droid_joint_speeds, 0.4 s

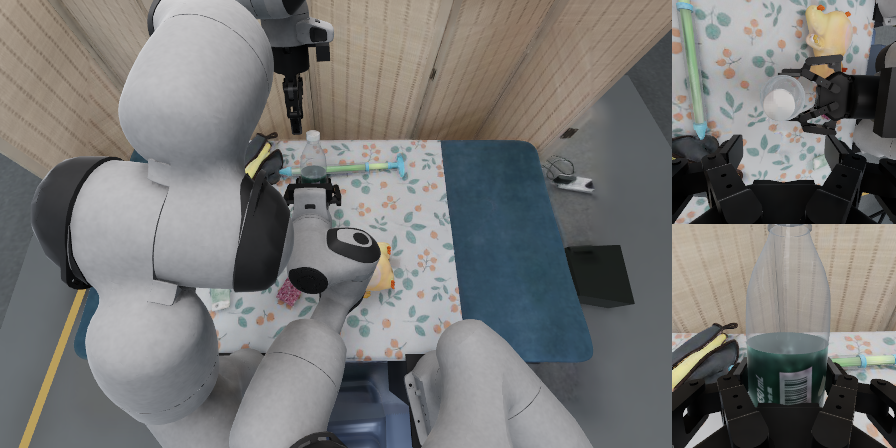R joints -54 -61 102 -152 -2 201 33, 468 77 188, 89 4 -46, 3 -100 -3, 59. L joints -41 24 37 -83 -18 77 37, 537 104 333, -42 -3 -91, -90 -6 42, 72. Camera 64 8 873, 39 1 -92, 1 -100 -1

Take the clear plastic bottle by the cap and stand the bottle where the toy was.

[0.01, -0.09, 0.02, 0.06, 0.02, 0.02, 0.01, 0.77, 0.00, 0.01, 0.00, 0.01, -0.01, 0.00, 0.00, 0.15]
